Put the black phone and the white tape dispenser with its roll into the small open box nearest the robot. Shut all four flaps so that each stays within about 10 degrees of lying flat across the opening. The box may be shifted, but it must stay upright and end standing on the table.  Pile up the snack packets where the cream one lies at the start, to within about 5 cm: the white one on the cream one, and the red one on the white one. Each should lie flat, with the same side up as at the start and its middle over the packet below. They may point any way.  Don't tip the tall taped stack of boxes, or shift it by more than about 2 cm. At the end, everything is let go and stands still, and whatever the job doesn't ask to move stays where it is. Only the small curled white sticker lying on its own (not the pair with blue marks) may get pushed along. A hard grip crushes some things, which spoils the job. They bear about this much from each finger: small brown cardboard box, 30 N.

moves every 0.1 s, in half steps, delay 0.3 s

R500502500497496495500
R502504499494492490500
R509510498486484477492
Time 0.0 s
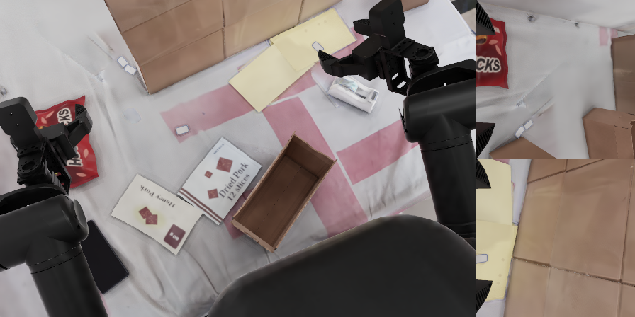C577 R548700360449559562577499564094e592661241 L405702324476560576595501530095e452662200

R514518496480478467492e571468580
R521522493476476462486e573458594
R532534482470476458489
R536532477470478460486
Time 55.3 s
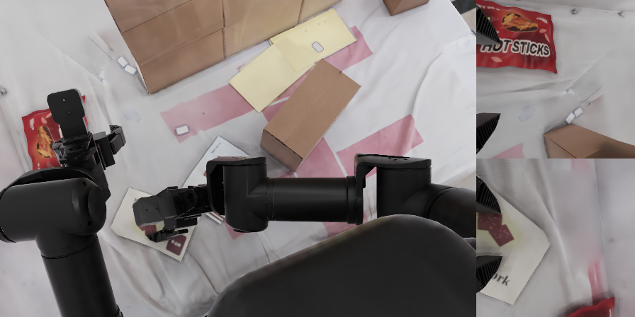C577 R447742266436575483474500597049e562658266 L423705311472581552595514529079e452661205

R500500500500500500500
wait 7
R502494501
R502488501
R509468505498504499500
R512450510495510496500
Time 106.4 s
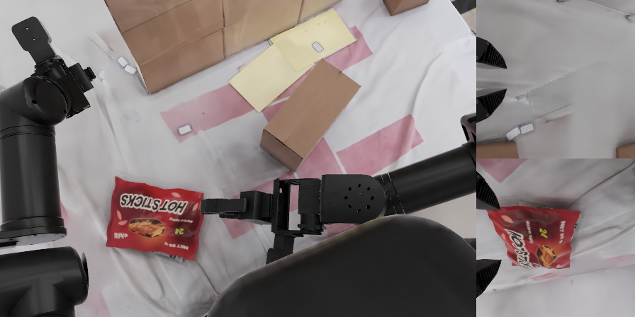C577 R484721272421562506439421505057e606642281 L409714345474586544587501549024e437635241

done
